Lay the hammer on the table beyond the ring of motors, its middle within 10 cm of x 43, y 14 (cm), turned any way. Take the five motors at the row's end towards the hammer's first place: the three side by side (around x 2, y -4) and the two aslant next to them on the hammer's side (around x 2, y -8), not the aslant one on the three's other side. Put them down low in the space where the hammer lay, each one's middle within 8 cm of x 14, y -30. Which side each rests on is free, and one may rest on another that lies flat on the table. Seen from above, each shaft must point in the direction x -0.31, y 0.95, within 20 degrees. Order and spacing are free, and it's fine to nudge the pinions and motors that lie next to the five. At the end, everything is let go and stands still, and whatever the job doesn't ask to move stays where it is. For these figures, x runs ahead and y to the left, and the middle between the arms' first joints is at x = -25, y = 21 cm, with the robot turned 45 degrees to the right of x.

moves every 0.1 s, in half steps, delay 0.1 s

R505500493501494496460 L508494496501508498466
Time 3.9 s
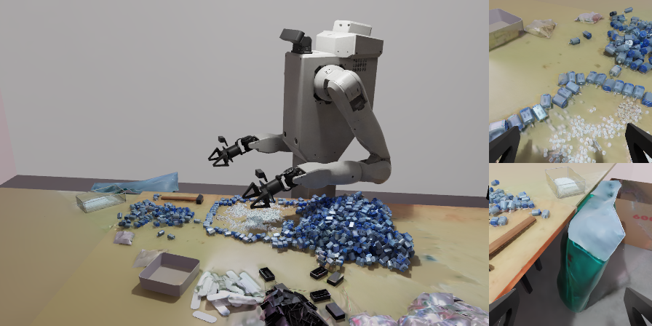C521 R456694767412536468467502594089e608682815 L501695651413538468465500594089e648681709

R510504489503488492460 L513492500501516498466
R518502479506478489465 L523480489499526496479
R523502472509472486486 L531478490500534494500
R524502468509468486500 L531474490501538492500
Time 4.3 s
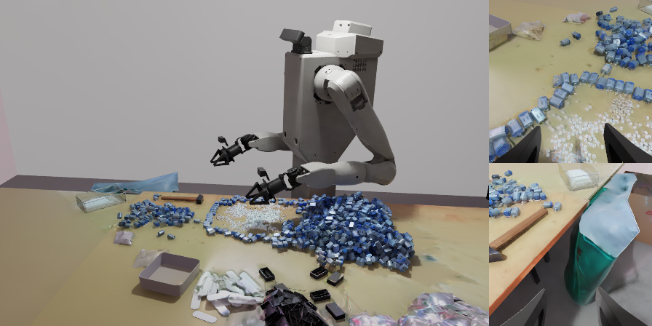C521 R460695762420544458455503589040e605682820 L504691649410540484482499598054e653679699

R519500471509470486500 L526472492499538491500
R522502470511470487500 L518472498499540491500
R522500470512468490500 L513472498499538491500
R522500470512468490500 L506472500498538489500
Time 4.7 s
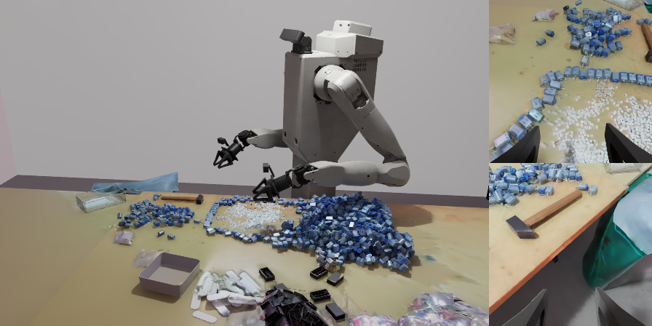C521 R465695755436553445436503577040e596682832 L508685648411545508508498600055e658674678

R520502475515470488500 L501472504498538487500
R521500471514470490500e422490570 L483468513497538486500
R519500471513468492500e416486568 L472466513493536485500
R517502476515470493500 L454470522493530483500
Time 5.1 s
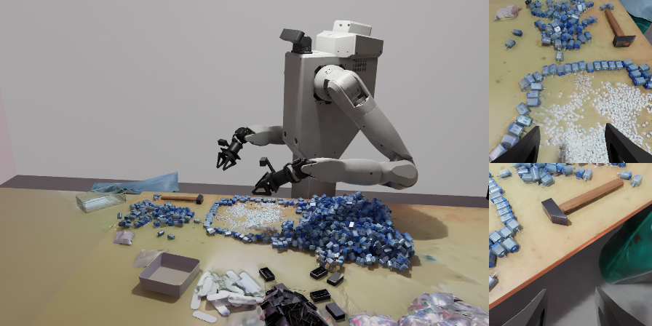C521 R471696748454562437421504562040e584681843 L507679650421554528532498595055e654669656

R511502483517474495500 L440474536494526481500e411478381
R507502488512482496500 L442478530495520485500e415478399
R509504488512482496500 L437482533492516487500e409486416
R511508487512482496500e435482534 L432484529490510486500
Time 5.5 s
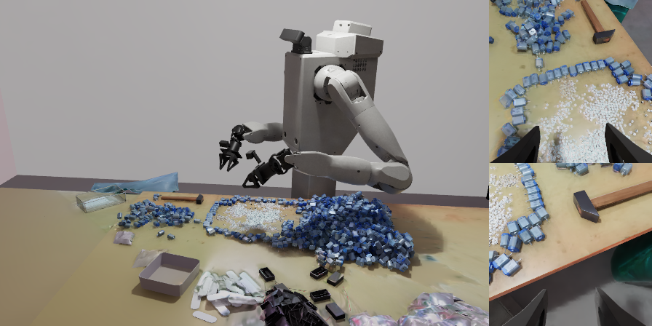C521 R474696743466569436413503549040e571678850 L498676657432563537545496589055e641666639

R512506483512480496500 L426486535492508487500e391502450
R499502497509488499500 L445492529495506492500e423498461
R497502497509488499500 L440494531495502492500e418468434
R506506489511484498500 L433494531495500492500
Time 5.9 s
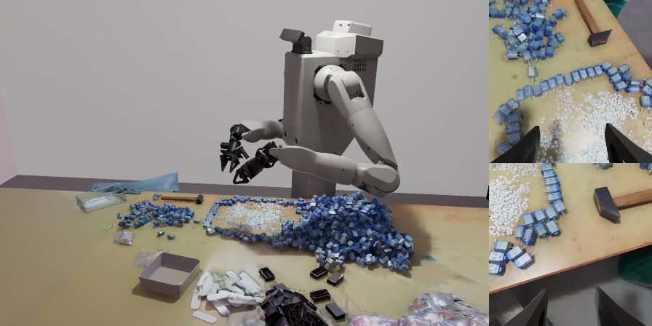C521 R476696740474573436408502540040e559674856 L488675663437568537548496588055e627664630

R511508487514480497500 L430498534493500489500e394410387
R493502502512488502500e406448547 L446500519493498491500e417418406
R489500502514486503500e406448536 L435504526491496488500e400424419
R498502495514482503500 L426506533491494488500e380426427
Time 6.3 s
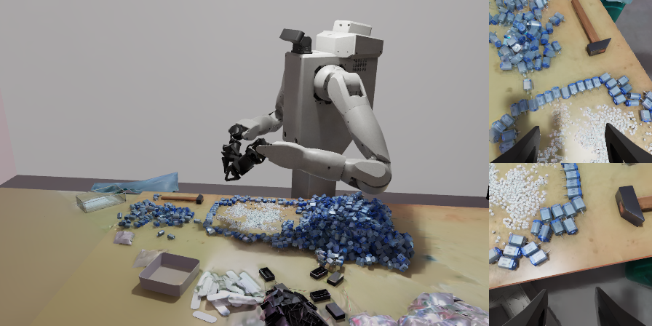C521 R480698737483577439405502530040e543666863 L481674669440571537548495587055e616656619

R505502487513478500500 L413510541490492486500e359428436
R491496495510488502500e423456513 L426508533491492488500e378430443
R489498494510488502500e421454508 L417514542490490486500e364434453
R495500492512484502500 L408520550490488486500e349438465
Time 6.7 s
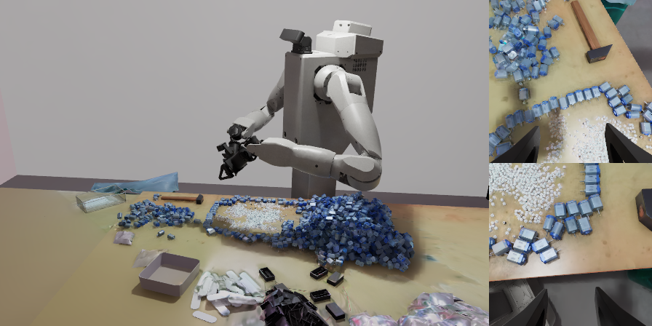C521 R483699733492581442402503518040e528659865 L475675674442573536547494588055e605651614

R498500487514480503500 L395522556488484485500e334446476
R495496492509488503500e431458496 L410520548490486488500e355444477
R493496489511484504500e427454491 L403524556490484488500e349464499
R494498487511482504500 L397528567490484488500e343480516
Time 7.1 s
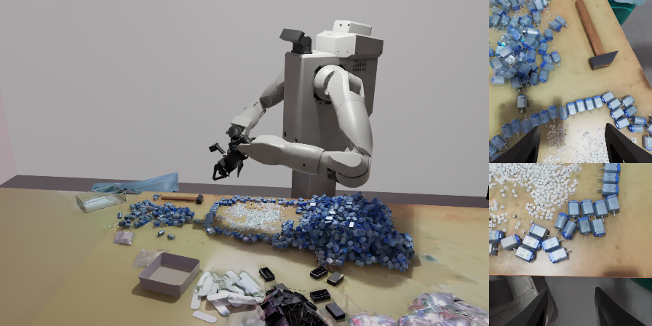C521 R486700730498584446400502507040e515651864 L466678678444577530542494591055e590647612

R498498482514478503500e411448474 L390532575490482488500e341492534
R501498479514476503500e405442468 L394538583491482490500e346506549
R504500478516474504500e399434461 L398540589493482491500e357514559
R503500475517472506500e392428452 L410536589496486494500e377518564
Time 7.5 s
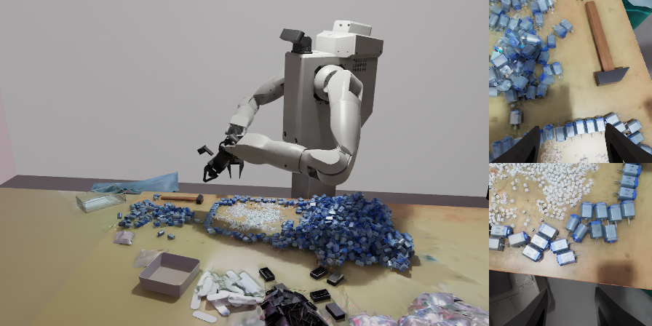C521 R488700728503587450400502498040e506646861 L454684686446581522533496594055e576647616

R499498480515476505500e406434460 L441520564498492499500e418502538
R502500477517474506500e406434449 L460524552499494502500
R503504474517472506500e403434439 L468534542497490501500
R508506467519468507500e402434430 L460548545497486501500
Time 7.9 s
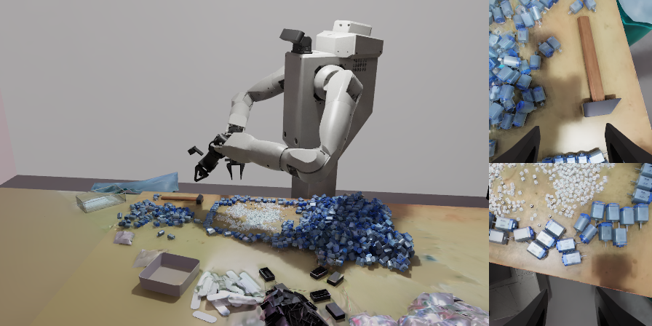C521 R490702726506590456401502489040e496640857 L443688695444582516526499597055e561649624

R504518472514472507500e418448434 L478558567502490501500e455508537
R500528477512478507500e435460445 L492558563502494501500e463496521
R493532483509484505500e452472455 L497546544499496502500
R490526486504490506500e471486468 L476518513497492508500
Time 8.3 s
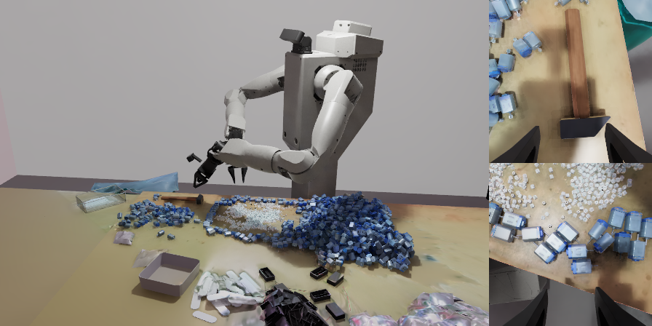C521 R493707723511592463403502477040e488635850 L442700708444582514522498598055e555652630

R486516491502496505500 L486522514499494504500
R493512495 L500528519e485496507
R494514500 L504524523499498502500e486492503
R497512501 L507524515
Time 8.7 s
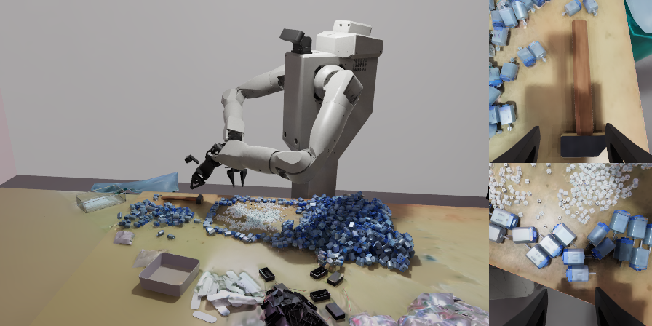C521 R492709722510593464403500475040e485634847 L441704709442581512519499598055e554653632

R497512501 L495510507
R498512499 L495512507499496504500
R500512500 L500518511
R498512499 L504518512e495498502
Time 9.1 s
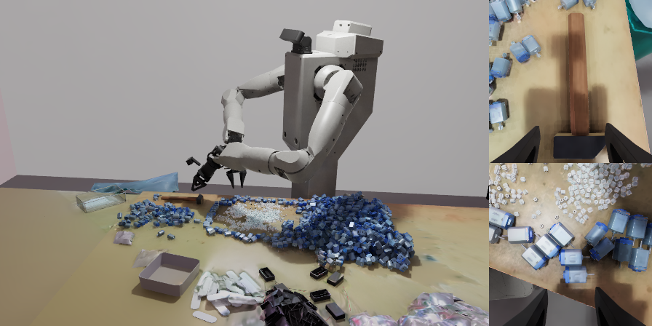C521 R491710722509593464403500475040e485634847 L439704710439579510517501599055e553652632

R499508502 L505516510e496496501
R499508502 L503512503
R501506503 L498504499
R501506503
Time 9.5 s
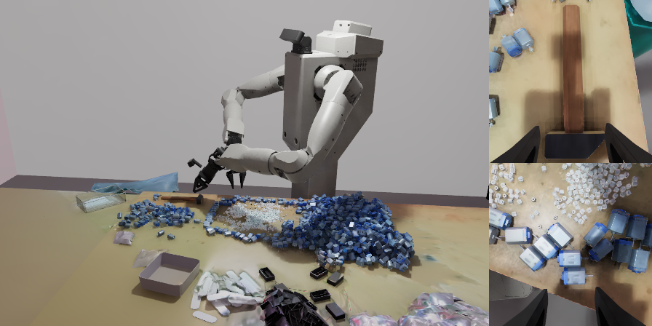C521 R491711722509593464403500475040e485634847 L441707711440580510517500598055e553653632

R501504503
R501504503
R499504502 L501504503
hold
hold
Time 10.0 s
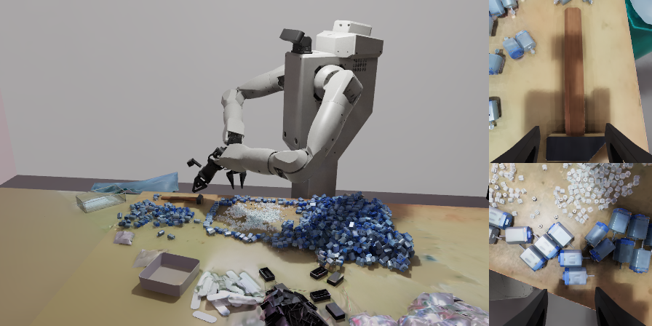C521 R491711722509593464403500475040e485634847 L441707711440579510517500599055e552653633

hold
hold
L484510503
L470518506501500496500
R496508501 L451530512500498494500
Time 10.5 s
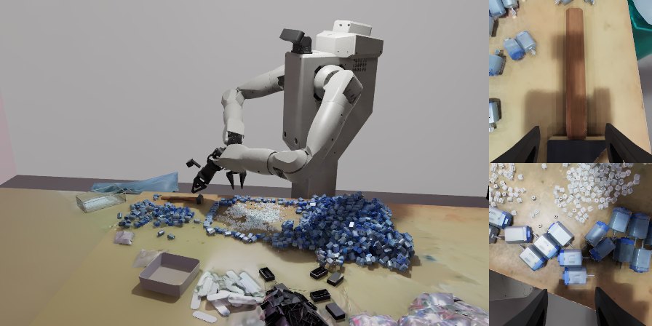C521 R491711722509593464403500475040e485634847 L438709711441580509516500599055e550653635

R493518502 L443534518498500493500
R495514502 L462524518
R499522502 L484524514
R501530498 L495532509
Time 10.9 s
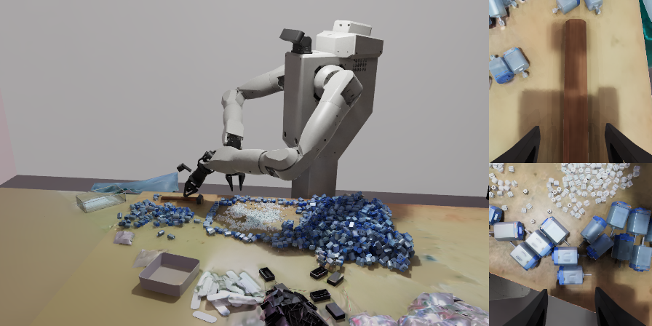C521 R489714722508593464403499475040e486635846 L430713715443581510516500599055e544653641

R502534501 L499538497
R504528501 L501528498
R503518499 L504516501
R499512497 L503512503
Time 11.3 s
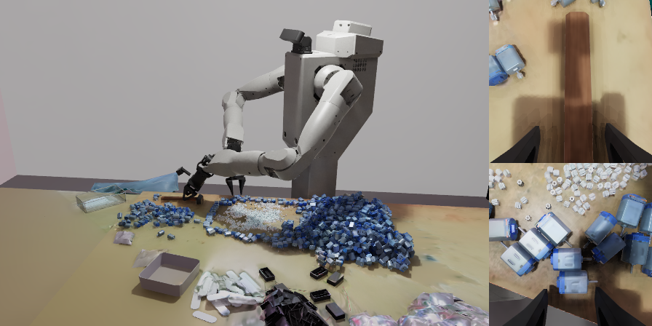C521 R490720722509593465403500475040e486637845 L429718713443582508516501599055e544654642

R501506498500500500478 L501508503501500498460e494492498
R501502498500500500478e508508503 L503504503501500498460e492492497
R500500500500500500488e508508503 L503502503501500498470
R506502502501500498493 L499496502500500500488
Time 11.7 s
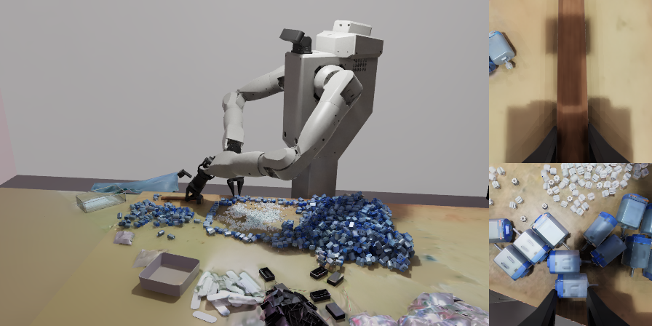C521 R489721722508593464403499475025e487638845 L430721714444582509516500599025e544654642

R502500501501500498493 L498496499500500500488
R501500503500500500493 L497496501500500500487
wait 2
R500488500500500500475 L496482499
R500476500 L496468494
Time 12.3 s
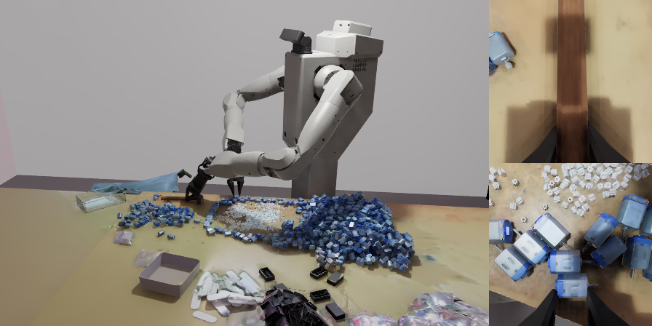C521 R490721722509593465403499475025e487638845 L431720713445583509516500599025e543653642

R500456500 L493440491
R498440499 L491420490
R492456499 L490442488
R488480498 L493474491
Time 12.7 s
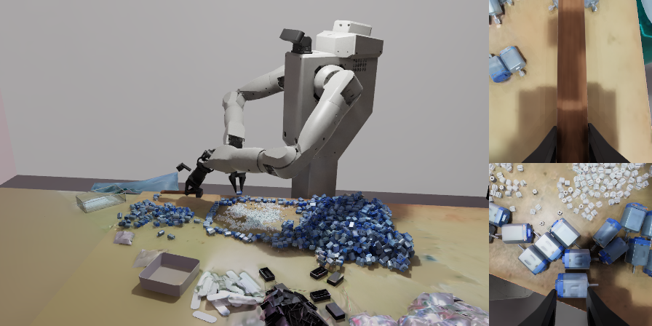C521 R491713722509593464403500474025e487637846 L429709712444582509516500599025e543651640

R496496501
R497498501 L504506501
L505504504
R496498501 L504502501
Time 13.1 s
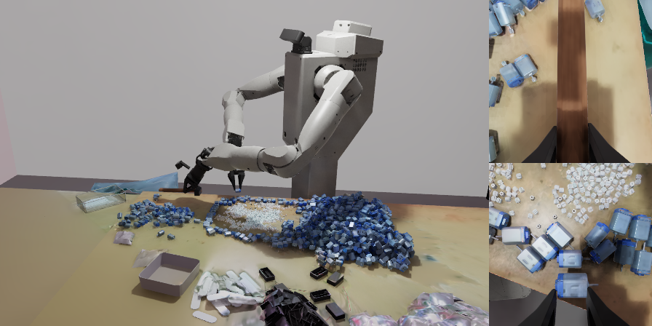C521 R491712721509593464403499474025e486636846 L430711712445583509516500599025e543650639

L496494499
L496492499
L496494501
L497496501
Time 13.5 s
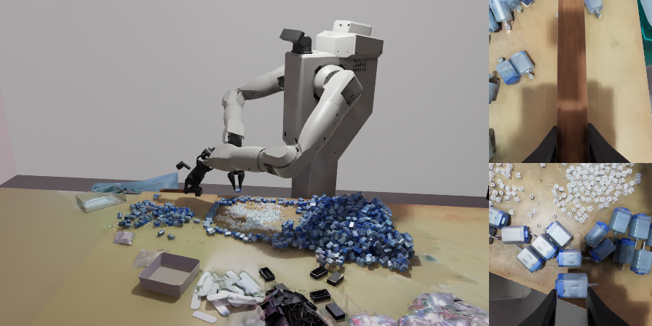C521 R491712722509593464403499474025e486636846 L430710712445583509516500599025e543650639

hold
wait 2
R496500499501494498490 L509494480500502500490
R491498497503488499490 L519488460
R479496493503484503490 L528482440500504500490
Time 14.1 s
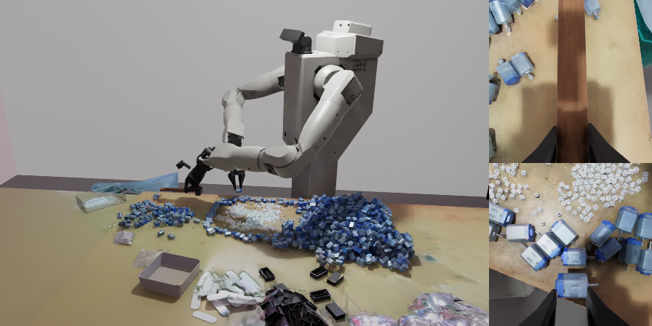C521 R492714723513593467404503471025e485634846 L431708711444582511518499598025e545649636

R474492489502484505490 L530482422497504501490
R478488486501482504490 L532480422
R478490486501482504490 L535484427498504499490e538458435
R478492490503482503490e490498481 L536488430501506498490e538456437
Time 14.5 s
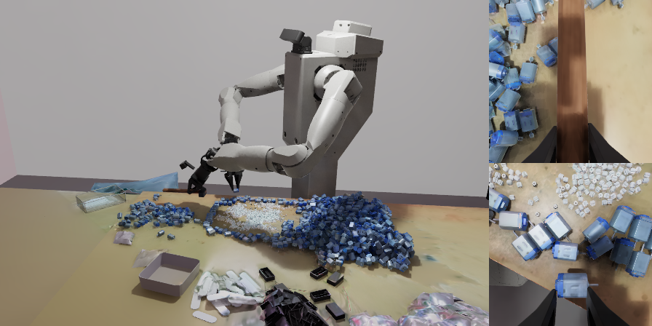C521 R487713722514594470409501460025e481630843 L437705696444582511520500598025e552644625

R477492487503482503490e493506483 L532482429
R479494486501482503490 L533486427499504502490
R492504493504482501490 L535494426
R488500491504482501490 L537500426498504499490
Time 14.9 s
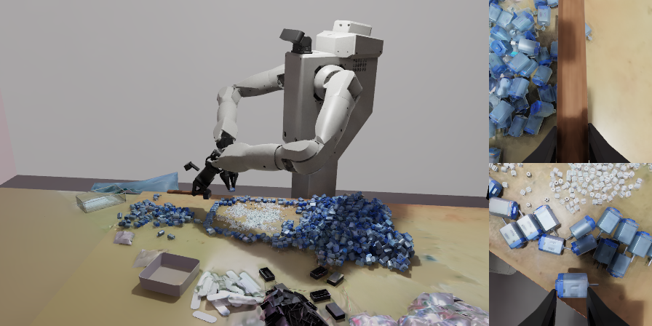C521 R485713722518595475415502447025e479629839 L445702683445582514524500597025e562637614

R478490486501482504490e495508483 L537504426498504499490
R472488483500482506490e501514485 L538504429500506500490
R481496489501482503490 L537504426
R500512500505480498490 L536508424500502500490
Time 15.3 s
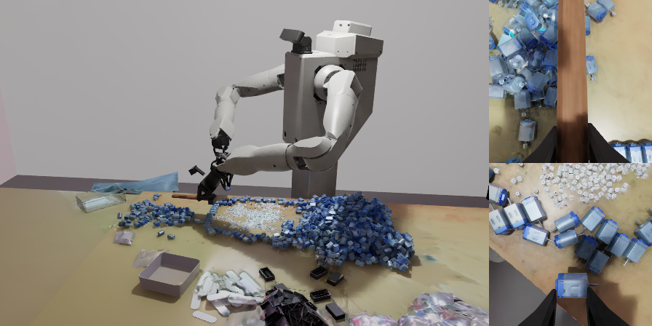C521 R479710720517596478422499438025e478629837 L451702671445582516528500596025e570631608

R490502492503482503490e498512482 L537508426500504500490e546462466
R476488485502482505490e500516483 L538508429e545464469
R480492484501482504490 L533500427498504499490
R494506494502482501490 L531500426500504500490
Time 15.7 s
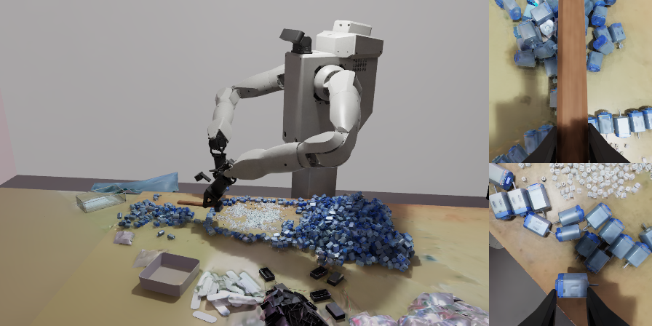C521 R475709719517597482430499428025e477630834 L458704658447583517531500595025e579625602

R491502495504482501490 L533504427500504500490
R484496492503482503490e500512483 L537508422500502500490
R478490486501482504490e502516484 L539512423498502499490
R482494485499482504490 L539510423498502499490
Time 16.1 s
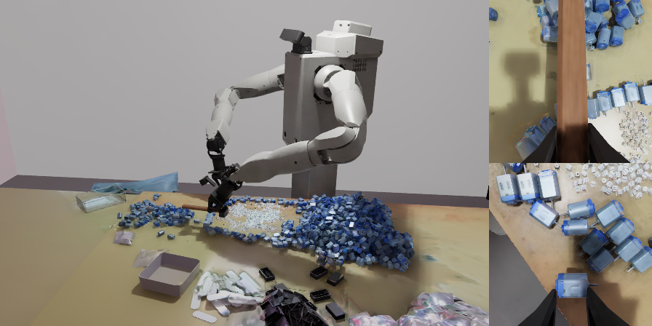C521 R471708718516598485440498420025e476630831 L465704646447583520535500594025e588620598

R495508496504480501490 L536508424500504500490
R491502495503480503490 L536506424
R481494489501482504490e500510483 L535508421498502499490e548488492
R476488485500482506490e502514484 L537508422498504499490e547490494
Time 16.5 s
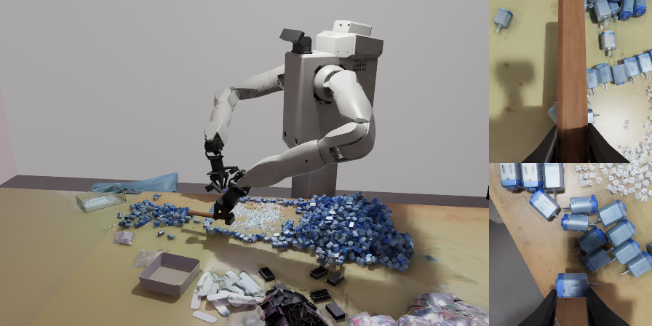C521 R469709718516598490452499412025e475631828 L472704631447582522538500592025e597616596

R481496487501484504490 L540510425
R495508496504482501490 L546516425501502498490
R493504495504480501490 L544516425501504498490
R484496490501482504490 L541512423
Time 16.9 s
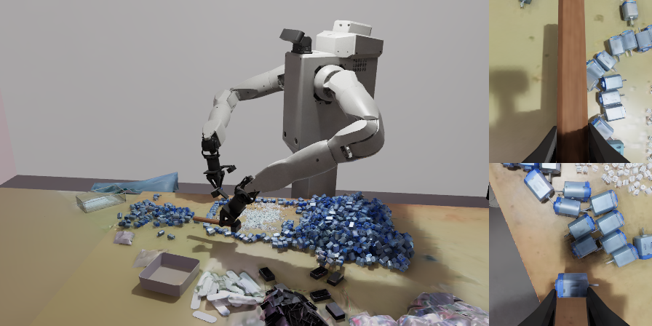C521 R468711718517598494462501407025e475632826 L478706620448582524541499591025e603614595

R479492488501482504490e501508485 L538508424498502499490
R479492488501480504490e501512485 L538510424500504500490
R483498489501480504490 L537512426500504500490
R494508494501482503490 L536514430
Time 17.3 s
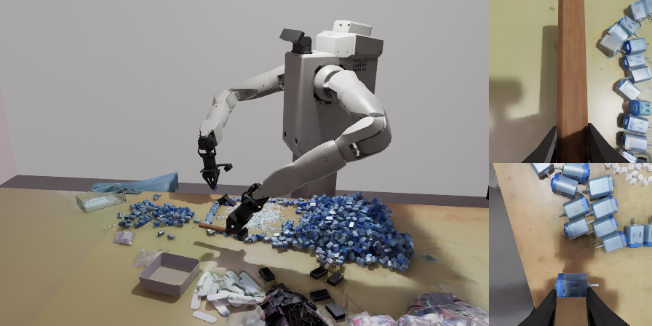C521 R463708716513599496475499403025e474631823 L485707606449582525544500590025e608611594

R488502493501480503490 L530528447500502500490
R477496492500476506490 L522544461
R470490489499474508490e497502484 L518558479
R470490489500472506490e500506483 L509560499
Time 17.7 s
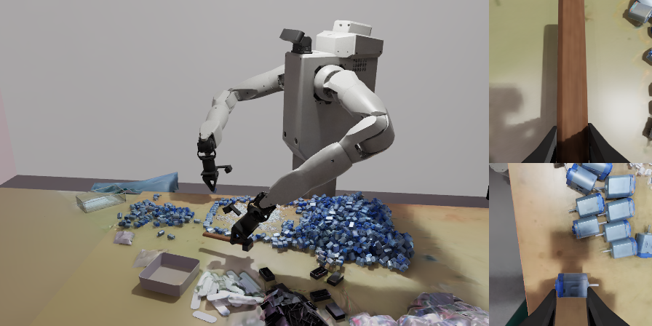C521 R460709716511599499491500400025e474631821 L489713596448582524544502590025e609612594

R474498489500474506490 L505548508e491530507
R481506493502474505490 L504534508e494524506
R481504495501472504490 L504522501
R474496490498472506490 L508518496
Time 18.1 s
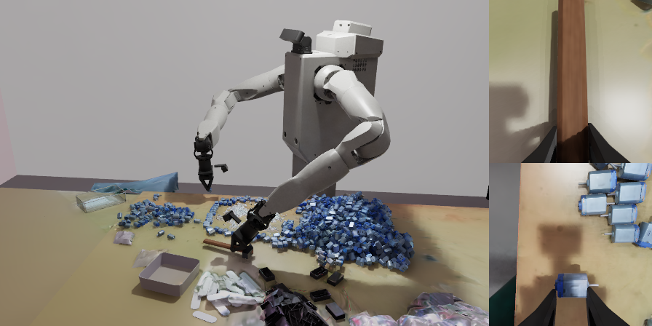C521 R456710716508600501510501401025e473631819 L488719599449582526546500589025e607616595

R465490490497474508490e499502491 L508512495499500497529
R467492492499474508490e501506492 L505508498501500498529
R473500492498474506490 L505506498501500498523
R482508498499472504490 L507508498501500498505
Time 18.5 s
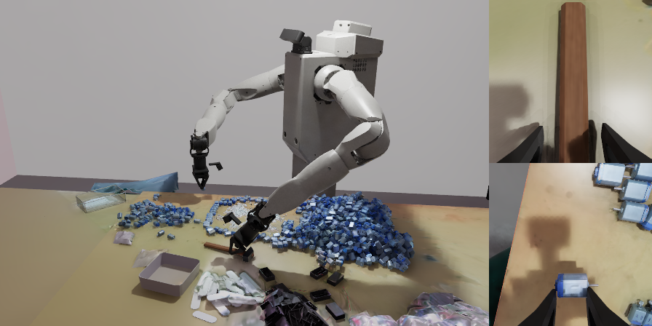C521 R448708715502600500531500405025e472630818 L488719598449582525545501589053e607616595

R477506498498474506490 L509486499
R472500496497474508490 L509462499
R472496496498476506490 L508444518501506498500
R474494497498480506490 L505436534500512500500
